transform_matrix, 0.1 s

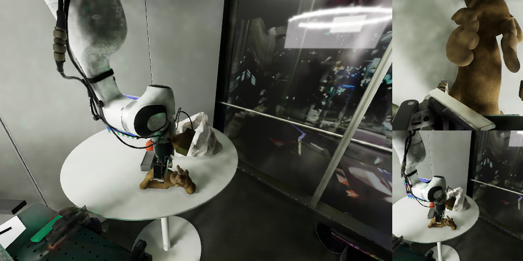R 446 -28 60, 0 0 -100, -98 -22 0, 83. Camera 35 -314 500, 83 33 -44, 39 -92 4
matrix: 0.220 -0.976 0.001 0.446 -0.976 -0.220 -0.004 -0.028 0.004 0.000 -1.000 0.060; gripper: 0.083

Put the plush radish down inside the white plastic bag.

matrix: 0.220 -0.975 -0.003 0.445 -0.975 -0.220 -0.005 -0.028 0.004 0.004 -1.000 0.062
